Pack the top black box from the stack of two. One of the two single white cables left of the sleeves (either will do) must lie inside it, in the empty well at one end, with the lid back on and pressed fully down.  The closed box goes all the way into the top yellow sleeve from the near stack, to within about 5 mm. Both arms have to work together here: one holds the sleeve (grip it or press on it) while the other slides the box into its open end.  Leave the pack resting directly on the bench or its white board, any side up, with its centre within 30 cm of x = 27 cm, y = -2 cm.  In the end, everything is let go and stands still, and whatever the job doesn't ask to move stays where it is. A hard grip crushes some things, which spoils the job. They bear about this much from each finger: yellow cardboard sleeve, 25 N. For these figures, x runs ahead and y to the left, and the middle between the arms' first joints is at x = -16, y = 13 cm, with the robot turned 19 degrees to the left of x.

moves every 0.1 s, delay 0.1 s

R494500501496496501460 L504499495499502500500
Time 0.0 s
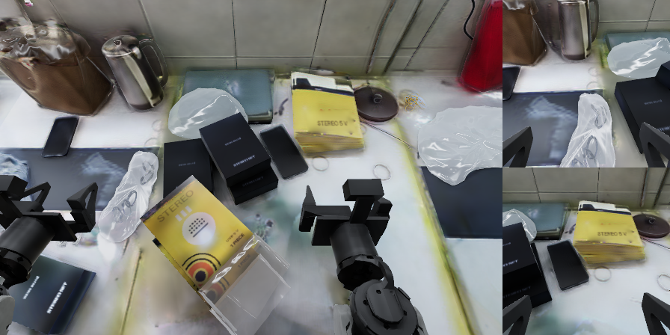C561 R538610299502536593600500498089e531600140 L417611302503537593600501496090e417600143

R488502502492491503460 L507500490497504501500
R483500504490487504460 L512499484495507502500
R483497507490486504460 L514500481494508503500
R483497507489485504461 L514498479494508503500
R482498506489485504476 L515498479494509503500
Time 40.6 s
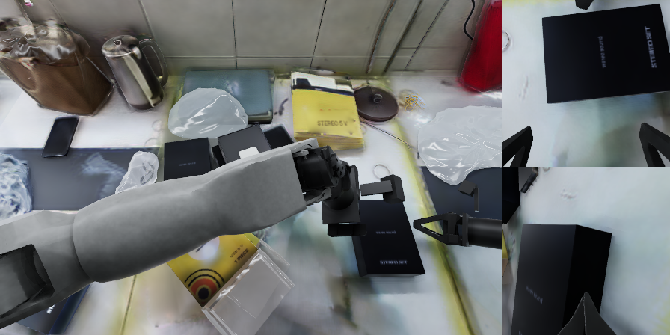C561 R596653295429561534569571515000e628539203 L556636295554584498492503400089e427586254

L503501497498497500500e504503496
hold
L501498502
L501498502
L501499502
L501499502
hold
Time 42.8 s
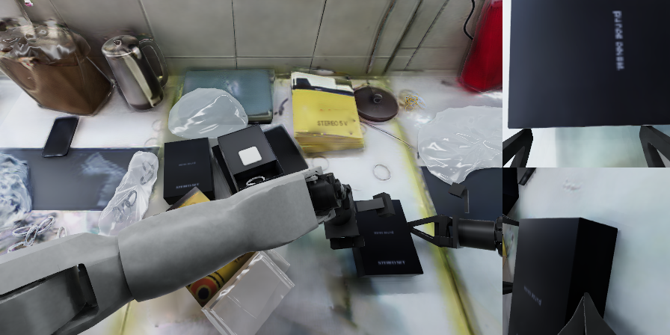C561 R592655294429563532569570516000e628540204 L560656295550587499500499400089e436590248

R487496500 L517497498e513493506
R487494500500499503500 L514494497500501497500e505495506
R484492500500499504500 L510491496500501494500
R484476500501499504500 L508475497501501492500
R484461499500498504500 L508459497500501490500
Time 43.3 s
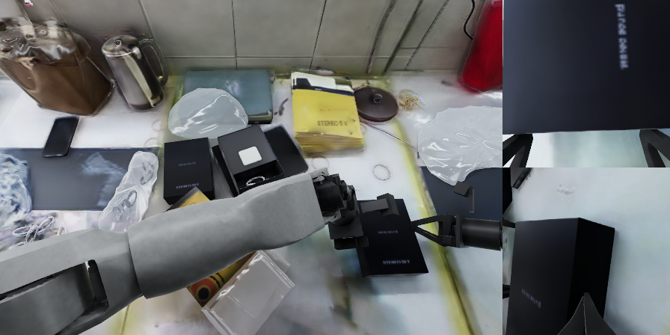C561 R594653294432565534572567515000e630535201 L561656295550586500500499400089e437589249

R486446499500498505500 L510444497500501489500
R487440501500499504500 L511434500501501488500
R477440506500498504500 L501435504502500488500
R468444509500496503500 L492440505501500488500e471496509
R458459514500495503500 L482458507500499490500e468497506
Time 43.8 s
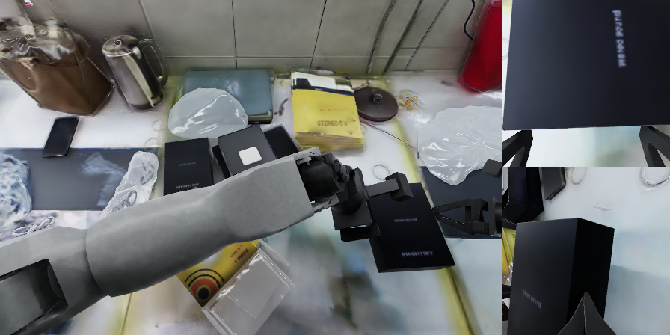C561 R592628296433567533573567515000e633524195 L560631296563578500502498400089e427589250

R452472516500494504500 L476473510500498493500
R451480517499494504500 L475480511500498494500
R462488509499495504500 L487487505500499496500
R461492509499495503500 L486492505500499496500
R458494511498495502500 L482492506500498496500
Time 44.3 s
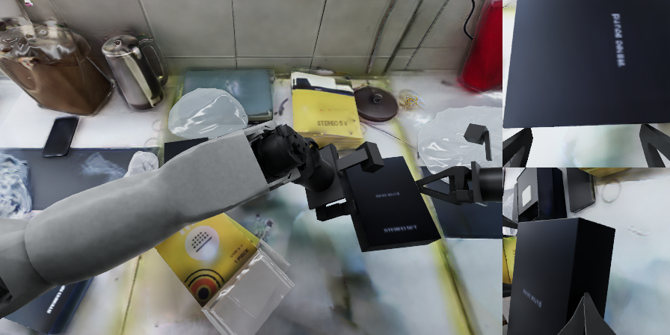C561 R581620303432567530573566519000e633524198 L548624303567574503507498400089e415588251

R450493516498494502500e492522519 L474491510499497496500e473496500
R457492511500495505500e493518514 L482495508e480494504
R457495510499495504500e492518515 L482494509500499498500
R460503507497495501500 L482490507500499498500
R454501511497494501500 L476491508499498497500
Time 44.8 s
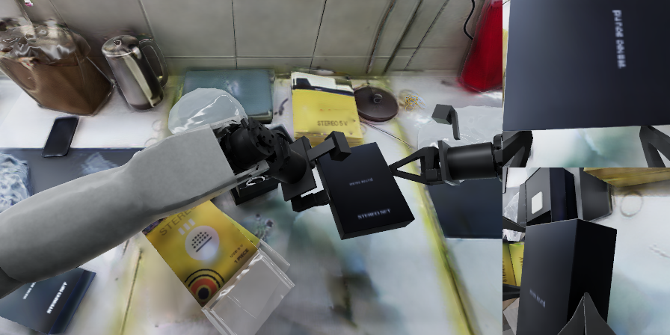C561 R569617311432569526574564521000e631529204 L537624308567574506513496401090e405587251

R461495510499495504500 L484492506
R460493511499495504500 L485492508500499498500
R459493511498495503500 L483491509500498498500e482492503
R453493516498494502500 L476490511500498497500e476490503
R460494510499495503500 L483491509
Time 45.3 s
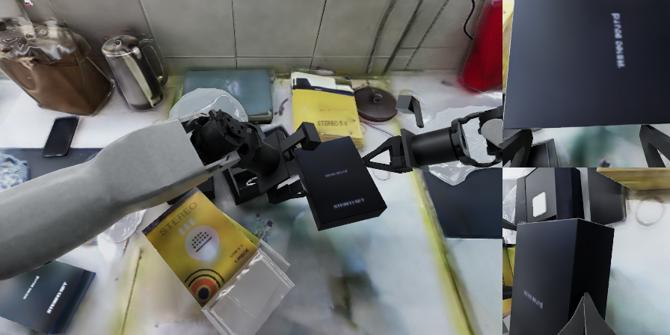C561 R556618317433572520574563524000e627536212 L525624312567574507517494402090e397586250

R460492511500496503500 L484491510500499498500
R460493512500496503500 L483489509499498498500
R453494515500496503500 L476489512499497498500
R461495508499496503500e489504523 L484492508e483490504
R461494507500497504500e489502522 L484494507500499498500e483489504
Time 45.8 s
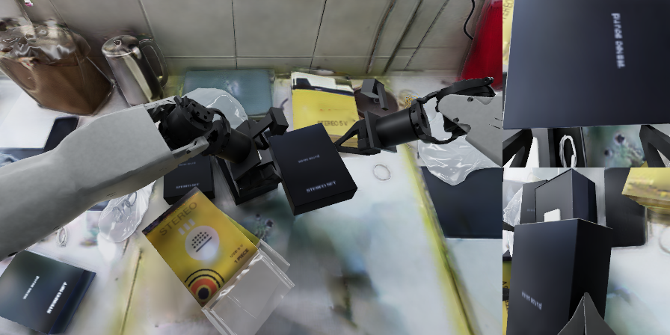C561 R542617326434573518575561528000e621541223 L510623319566575509523491403090e387582250

R459491511501497504500 L482489513501498498500
R451489517502497504500 L475487517500497498500
R460492509501497504500 L483490512
R460493507500497505500 L484492509500499499500
R460493510500498504500e485503523 L483492510499498499500e485487504
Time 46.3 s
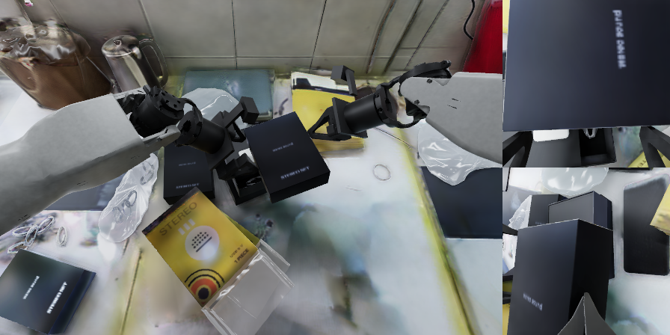C561 R530615333433572519574560531000e616543232 L499623325564576512528491404090e379578250

R454495513501498503500e481504528 L476490513499498498500e481484505
R460492508501497504500 L483489512
R459487511502497505500 L484489514501498498500
R461491509501497504500 L485491512500498499500
R460494509501497503500 L484492511499498499500
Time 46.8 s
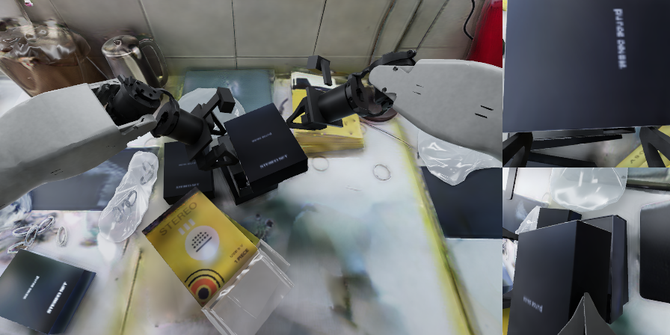C561 R520614340434572521574559533000e611544240 L489622330563576513532489406090e373574251

R462495506500497504500e484500521 L485492509e487486505
R471495502500497504500e489495517 L494492505e490487506
R477499499499497503500 L498492507501500498500
R479499501499497503500 L501495507
R479503499498497503500 L502499504
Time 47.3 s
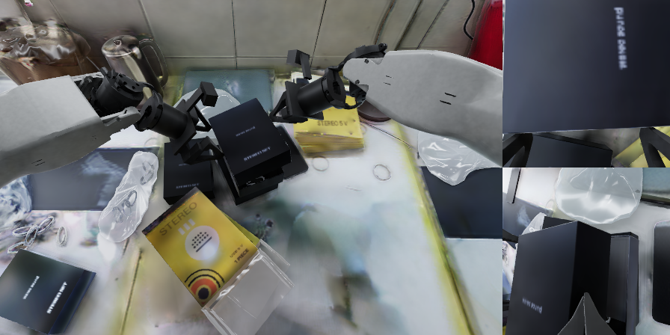C561 R511614345433571521573558535000e606544247 L481623334562578513536488407090e369570252

R480504497498497503500 L502501501500501499500
R481504495498497503500e492496511 L503500501e498493506
R481503495498497503500e493494511 L503499501e497491507
R481501497499497502500 L503494505501501498500
R480496501500498503500 L503493507
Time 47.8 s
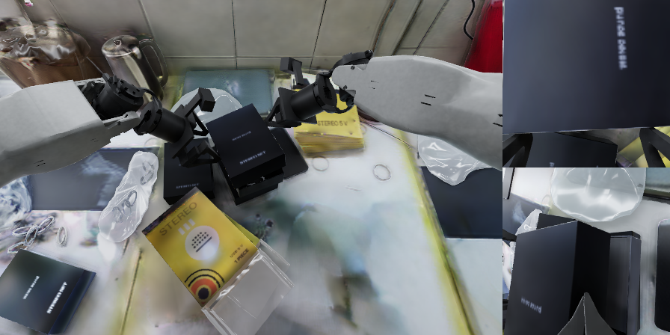C561 R509620345434573519574558535000e603544250 L479627334560579512536487407090e368568253

R482497497499498503500 L505493504
R485498494498498503500 L507494501
R487497493498498503500 L508493499
R487498493498498503500 L508493499
R487498493499498503500 L508493499
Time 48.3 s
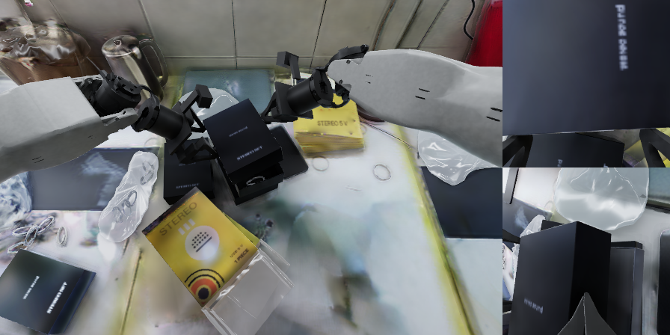C561 R507618347434572520573558536000e601544252 L477627336560579513537488408090e369567254

R487498493499498503500 L508493499
R488498494499498503500 L508494499
R488498494499498503500 L508493499
R490504497496500503500 L509498504498503498500
R492510501493503503500 L510504509495505498500
R492517500495502503500 L511508509497504498500
R492521497 L511511505
R497515492 L516506497
R501509488 L521502494
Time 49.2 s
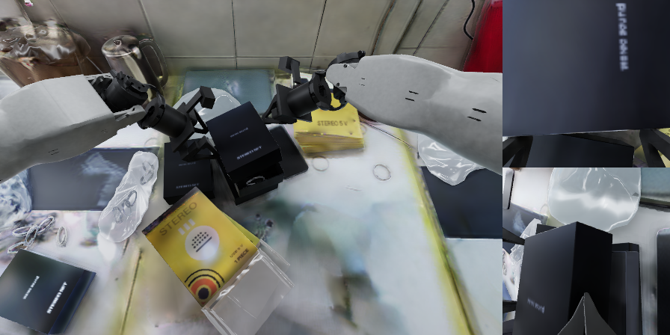C561 R508625349433572519574560531000e600546252 L478633338560580507534483407090e372567257

R504503489498498503500 L524496494500502499500e509498508
R505501490498499504500 L525493496e510496511
R506506491496500507500 L524490499499502503500
R507510492495500510500 L524490499497502506500
R508514490496500511500 L524491498498502505500
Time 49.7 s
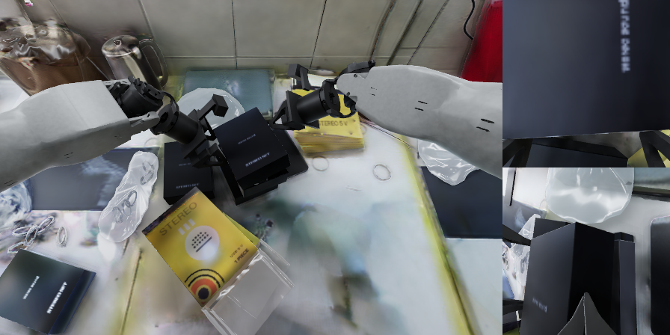C561 R513626347429568517570565529000e601547250 L483635336555583505534483408090e375567259

R506514488497500510500 L523492497501503503500
R500511484500499508500 L519495492504502500500e503494506
R497509481503499505500 L517496489506501499500e497496501
R496506480504498505500 L516492489507502498500
R496505480505498505500 L515494488507502498500
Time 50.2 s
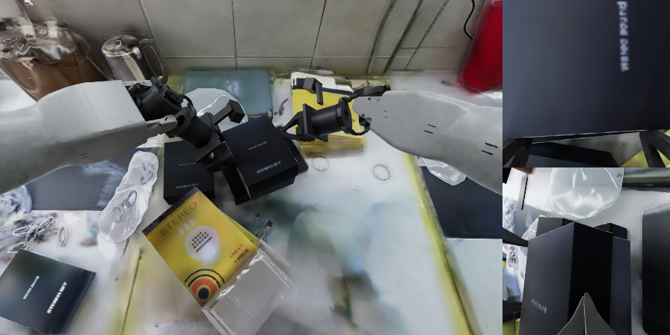C561 R518630344422559521563572531000e604550246 L488636333548587509535490407090e378566262

R494510482503498504500 L515500489505502498500
R493513483500498503500 L514506489502502498500
R490517486499497502500 L511511493500502499500e505497505
R490517491 L511512496e506494508
R488515493500498501500e491515499 L509507501500501499500
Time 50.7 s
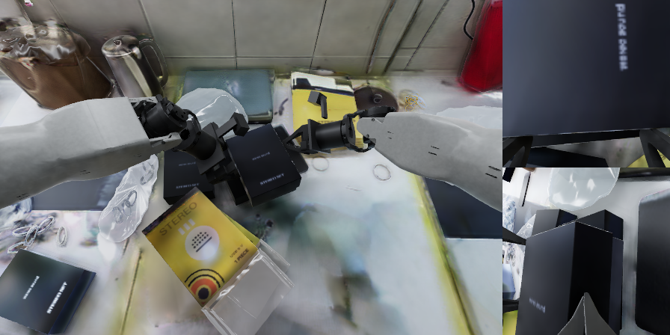C561 R520637340421557522561572534000e605552242 L489642329547588512534494406090e378567261

R488512494e492514498 L509504501
R488514490 L509504499501501499500
R489511491 L510504498
R488507492 L509502498e504494507
R489501497 L510496503e504490510
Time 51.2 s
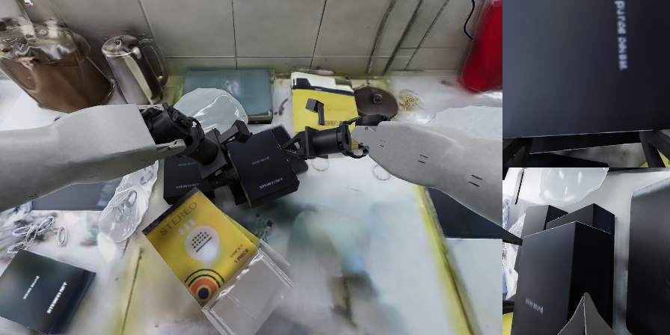C561 R520641340422558523562571534000e603555242 L489645329546588512535494406090e379566262

R489496500 L510489509
R489496499 L509490507
R489496497 L510492503
R489497496 L510493502
R489498495 L509493501
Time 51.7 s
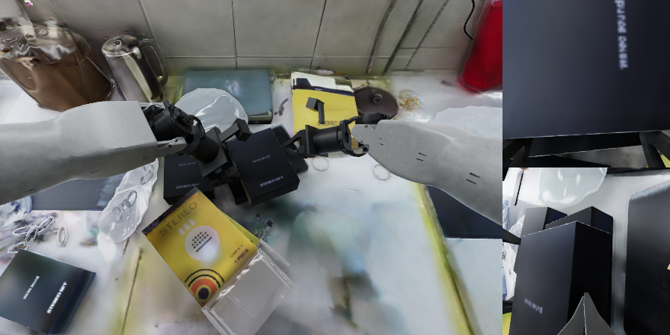C561 R520641341422558523562571534000e602555243 L489645330545588511534495406090e379563264

R488498495 L509493501
R488498495 L509493501
R488498495 L509493501
R488498495 L509493501
R501498501 L502493498
R514498507 L495493495
R519499504499500503500 L494479495
R522501500499503503500 L491469496
R522501493498505505500 L492461500e483477507
R523503489498507506500 L492460504e485474509
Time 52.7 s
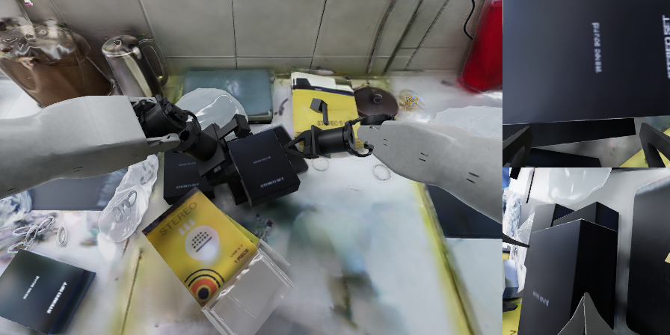C561 R523639340416551520555577532000e603555242 L490634327549586511533493406090e375560264

R524506485497507507500 L494459506501500500500
R516506488498504504500 L495476503
R514505489498504504500 L495478499501500499500
R515501489498505506500 L495476493501500498500e485481501
R516501487498506508500e509506480 L494468492501500496500e481477501
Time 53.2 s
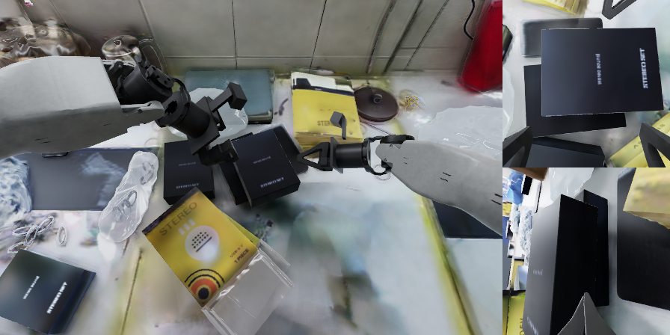C561 R529641334413544525549584524000e607556235 L490619329551585513532495405090e370552267

R520504486498506507500e509506479 L493466489502501496500
R522509482497506506500 L492467484504501496500
R521509481496506506500 L493478472502502497500
R519505484497506507500 L492492464501502498500e478490487
R517503485498506507500 L492502461500503499500e479491487
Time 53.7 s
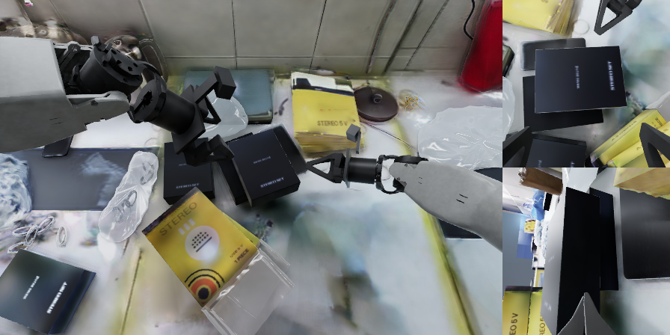C561 R535641327410531531538591517000e610558228 L489604320558580515529496404090e361546264

R517503486498506507500 L491502460500503499500
R512503491498504504500 L494499478
R510504491498504503540 L494500478501502500500
R508502489498505505540 L493502472501502500500
R507501487498505507540 L495501460501504499500
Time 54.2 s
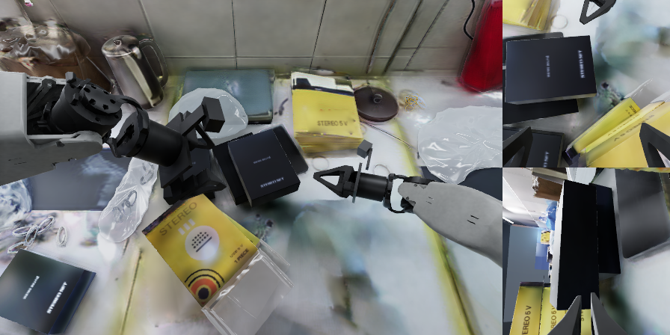C561 R539641322410520538526596511028e612559222 L487602304561578514524498403090e353544258

R508504489498503504540 L493505472
R506506488498504503530 L492506475500501501500
R503503488498505505517 L493503471501502500500
R501503483498505507500 L495501459501504499500
R502504488498504504500e501507486 L494504473
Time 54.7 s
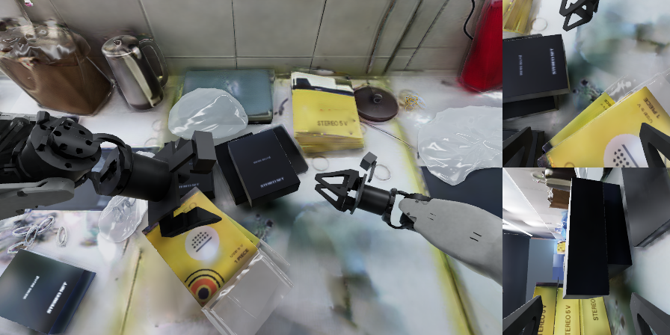C561 R539641316410512543517598507071e613561218 L486602290563576512520499402090e349544253

R502505488498504504500e501508484 L493506474499501501500
R501505486497505505500 L494503471500502501500
R500508482497504506500 L496501464501504500500
R500505486498503504500 L495503473
R499505493498503502500 L498506480500501500500e496510487
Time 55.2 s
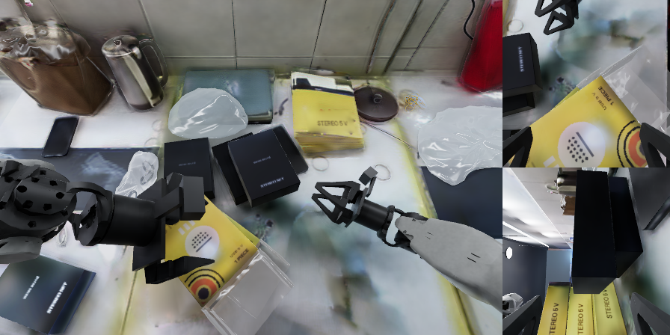C561 R537642311412504548506600503071e613564212 L485602275565576509515499401090e345545248

R496502498499502502500 L502507484e499513489
R496501500500502501500e496509491 L504508482499500499500
R497501501500502501500e496510490 L503508483
R495506495 L502506488
R495509492498500500500 L502504490500501500500
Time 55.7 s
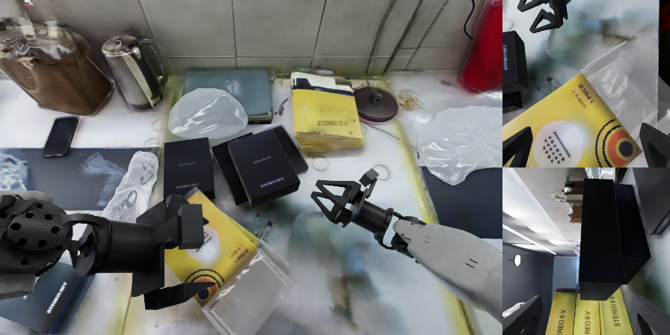C561 R537640312415500552502600503071e612566209 L486604269566575510515499401090e344549244

R497506495 L502504490
R498503499499501500500 L501505491
R499501500e497507492 L501505491500500500500e500509492
R499501500500501500500e497508491 L501504491e500509492
R498505495 L500505492
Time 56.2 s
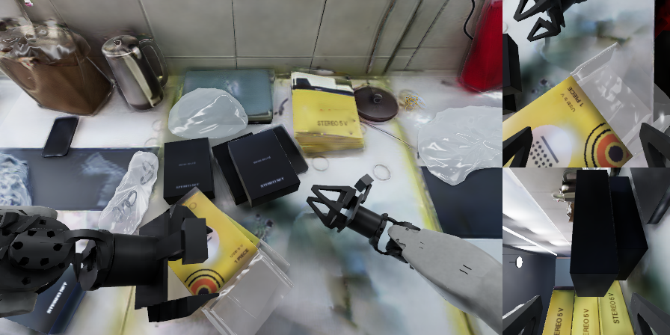C561 R535641311415499553500600502071e611568207 L487605266567574509514499401090e344551243

R499508494 L498504496
R501505497 L498502500
R502502500 L498502500
R502501500 L498502500
L498503500
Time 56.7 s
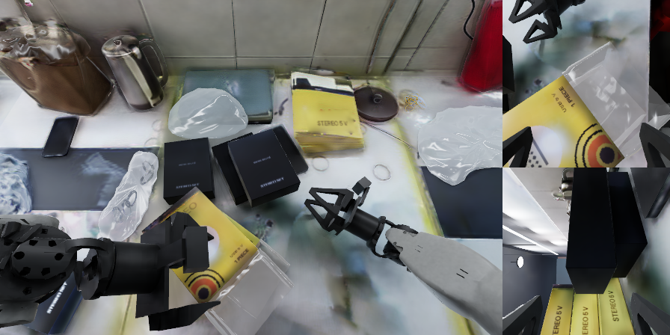C561 R533643309415499552500600501071e610570206 L488606264567574508514498401090e344552242

L498502500
hold
R489501505500502500500
R479501509500503500500
R471500512
R466498513500501502500e481520501
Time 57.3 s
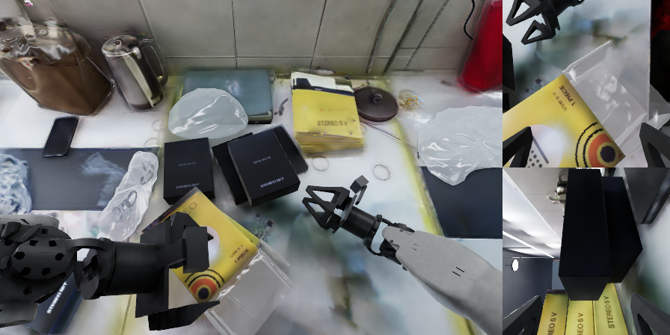C561 R529644311416501554502600500071e608572207 L487606264567574508514498401090e344552242

R469498516e480521501
R472497515
R478504505
R486501505
R495501503500500500460e493507498
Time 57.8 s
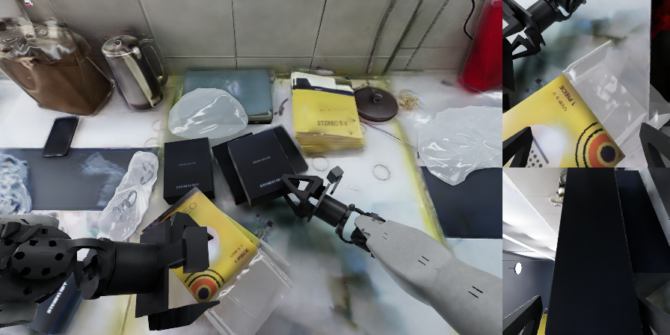C561 R517643317417499555499600500071e601578208 L487606264567574508514498401090e344552242

R499499503500500500460e496505497
R501499502500501501460
R499499499500500502460
R500499499500500501460
R500498500500500501460
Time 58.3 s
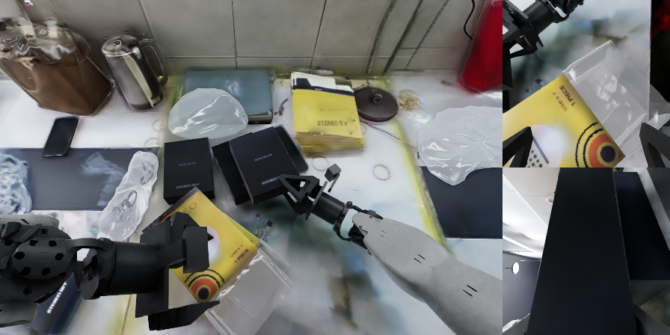C561 R518643319417501556501600501050e601579208 L487606264567574508514498401090e344552242

R503484495
R506470489
R514470478500496500490
R525477477500495499490e524480480
R527483477500494499490e521482480
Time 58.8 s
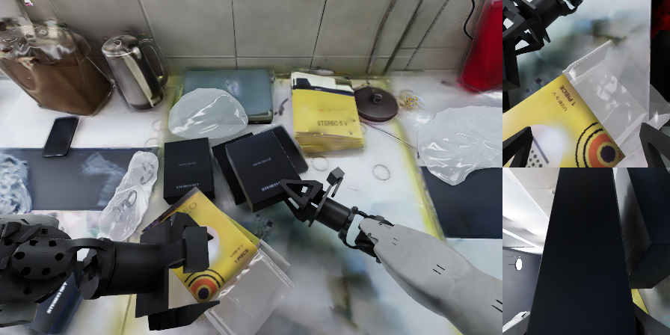C561 R520635311414502551502600499050e608573203 L487606264567574508514498401090e344552242

R524487473499494500490
R520494464498492499490
R522492468499492499490
R523489470499492499490
R525488473499493499490
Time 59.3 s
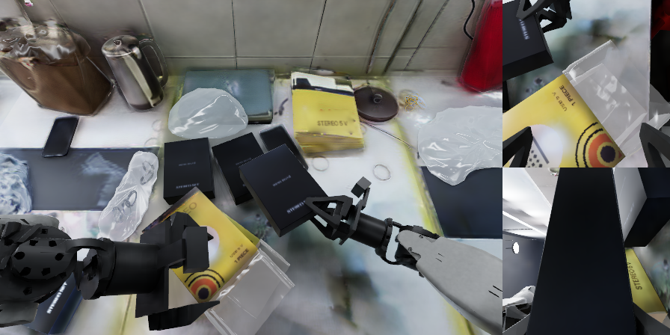C561 R530632297409504541503600496050e616564196 L487606264567574508514498401090e344552242

R525486474500493500490e516477488
R524487473500493500490e515478488
R523489472499493500490
R523491470498493499490
R524491470499492499490
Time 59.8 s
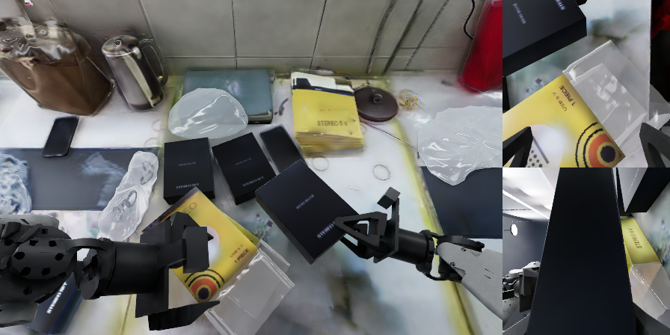C561 R541627284405506529505600496050e623553191 L487606264567574508514498401090e344552242

R524489471499492499490
R524488473499493499490
R520487472499493499490
R516487468499493499490
R513488467499493499490
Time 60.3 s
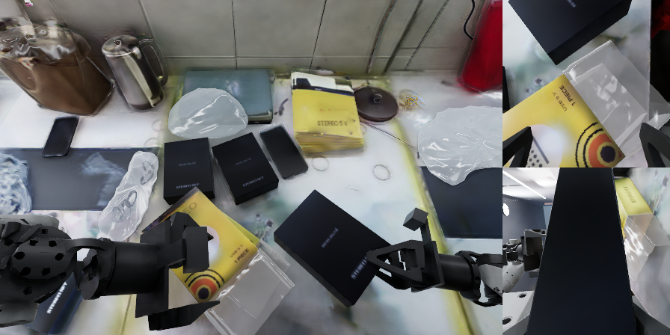C561 R552623267401509514509599494050e629540187 L487606264567574508514498401090e344552242

R502490466498495499490
R491491467498497499490
R484491467498497499490
R479491471
R475493475499500499490
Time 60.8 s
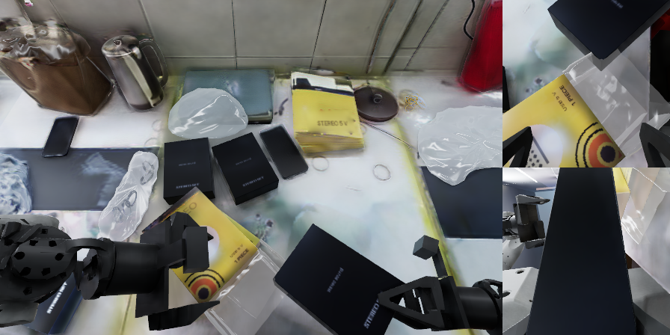C561 R549620252401513507512599491050e632530185 L487606264567574508514498401090e344552242

R474492480
R482494486
R485496490499500500490
R486497493
R485495493
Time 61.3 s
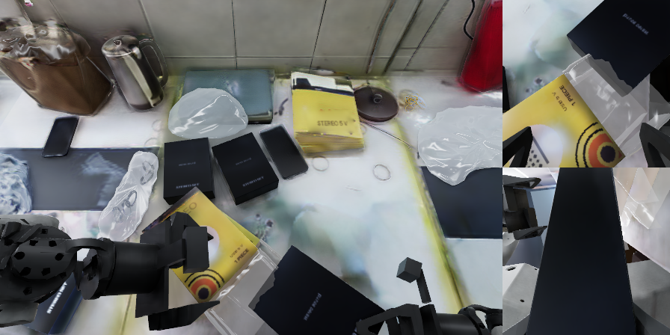C561 R538619243401515506514598489050e633528183 L487606264567574508514498401090e344552242

R487496494
R489497495
R490497496
R491496497
R492497497
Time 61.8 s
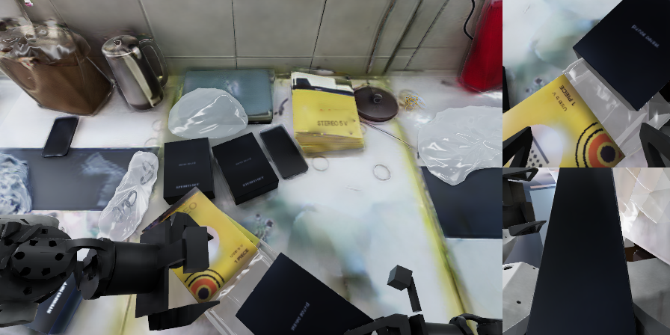C561 R534619241401515506514598489050e633528183 L487606264567574508514498401090e344552242

R492497496500501500490
R492497497
R494496498
R497497500
R499498501
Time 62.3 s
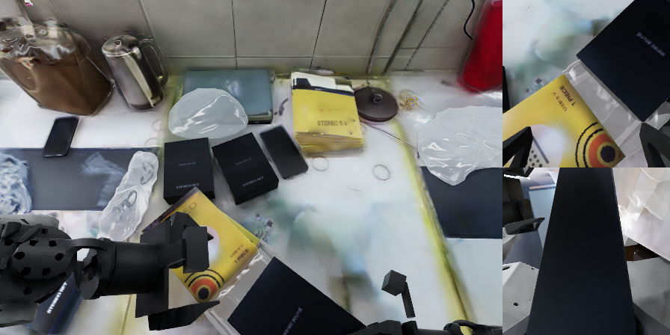C561 R531619239401516507515598489050e633528182 L487606264567574508514498401090e344552242

R499498501
R499498501
R499498501
R499498501
R499498501
R499498500
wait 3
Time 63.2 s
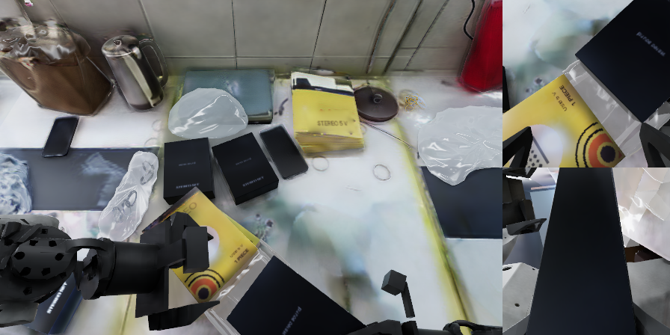C561 R531618239401515507514598489050e633528182 L487606264567574508514498401090e344552242

hold
R498501500 L493506508500501504500
R496501500499499500490 L487513517499501508500
R495502499 L482516527499500510500
R494503499499500499490 L483515528499499510500
R494502499 L486513522499500509500
R496501499 L493507512499500505500
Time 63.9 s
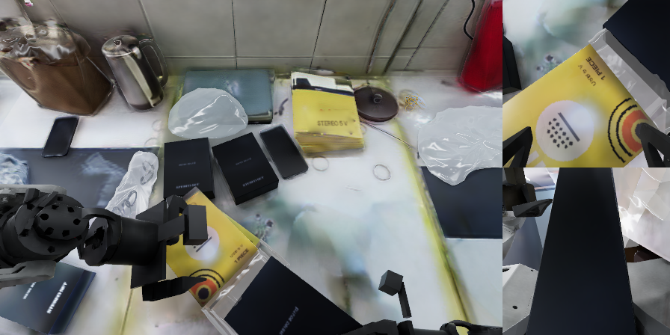C561 R530619239402516507515598488050e633529182 L480613274554584507514499401090e345550245

R496502499499499499490 L496507509500500503500
R495503499 L495510507500500503500
R494502498498499500490 L494511507499500504500
R495501498 L496507507
R495502499 L498505504
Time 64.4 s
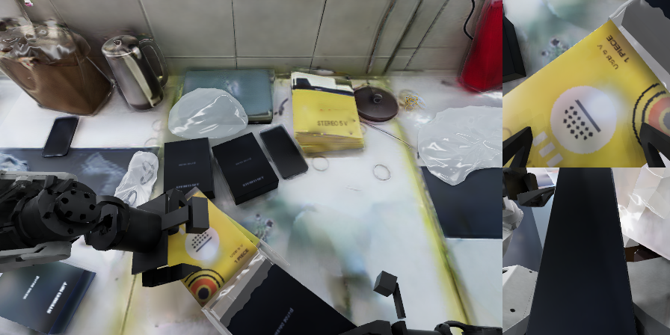C561 R528619239402516507515598487050e633530182 L477618277550587506515499401090e346549247

R495502499499500499490 L498507501
R495502498 L498508499
R495502498 L498508499
R495502498499499499490 L498508499
R496502499 L498507499
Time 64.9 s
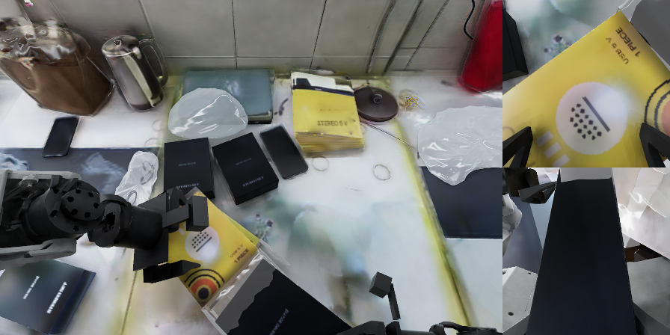C561 R526620238402517507516598486050e632531182 L476620278549587507514500401090e347549248

R498501499 L499504499
L499503499
L499503499
L499503498
L499503498
L499503499
L499502498
L499502499
L499502499
R497502504 L500501499
R495504509499498499490
